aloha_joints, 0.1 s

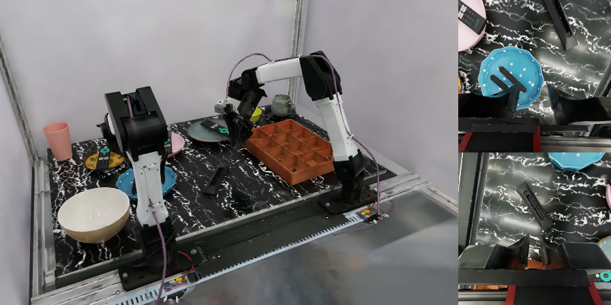R joints 23 118 97 -68 -45 -81, 327 -65 107, -25 66 -71, 96 28 -8, 22. L joints 2 87 53 -38 42 63, 297 226 82, 25 -66 -70, -93 -37 2, 62. Camera -633 421 705, 78 -37 -51, -44 -90 0
[0.036, 1.519, 0.919, -0.664, 0.737, 1.104, 0.73, 0.397, 2.056, 1.695, -1.179, -0.783, -1.412, 0.26]

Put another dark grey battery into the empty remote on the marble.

[0.036, 1.519, 0.919, -0.664, 0.737, 1.104, 0.74, 0.330, 1.948, 1.577, -0.979, -0.732, -1.151, 0.26]
